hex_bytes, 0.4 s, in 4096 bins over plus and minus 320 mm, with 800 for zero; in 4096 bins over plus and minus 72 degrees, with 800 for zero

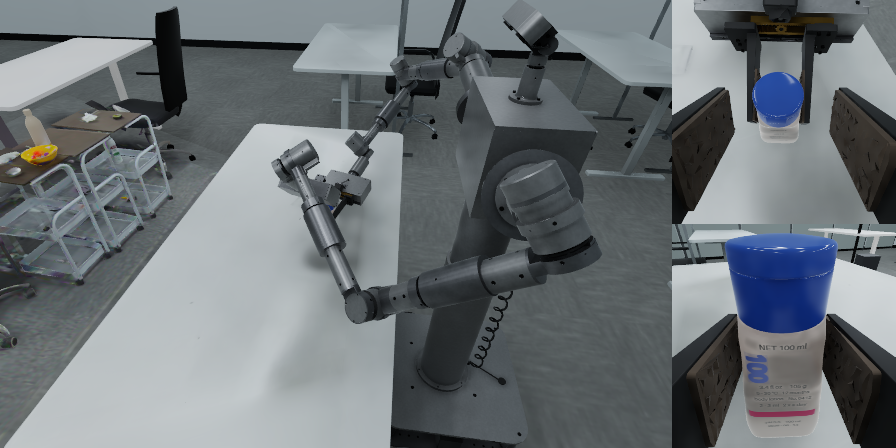R -20 721 982, -45 21 -87, -89 0 46, 37. L -32 655 952, 32 71 63, 90 -1 -44, 50. Camera 833, 0 62 79, 100 0 0

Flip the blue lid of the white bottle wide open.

800800800800800800FFF81B7FF8037FB80181E5F7
